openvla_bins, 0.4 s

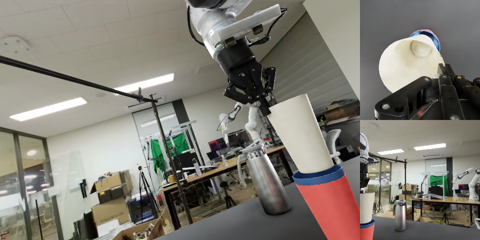R 190 -23 391, 44 87 -22, -90 43 -6, 2. Camera 272, -32 -92 21

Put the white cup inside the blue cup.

142 169 118 128 128 128 1
